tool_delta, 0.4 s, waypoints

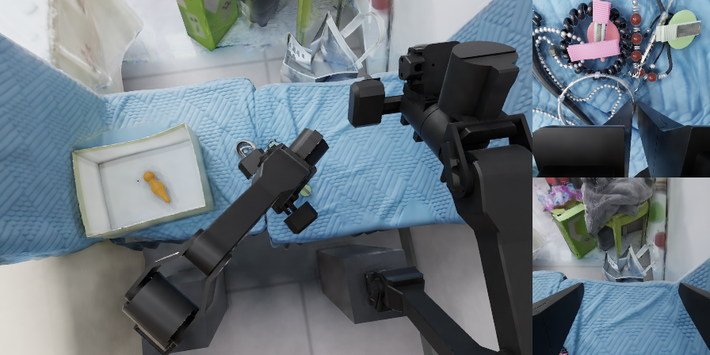R 204 493 241, -10 64 76, 99 0 14, 86. L 25 758 85, -1 100 -3, 64 -1 -76, 3. Camera 776, 1 99 17, 100 -1 0

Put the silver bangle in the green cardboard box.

R500500500500500500501 L494495466500500500497
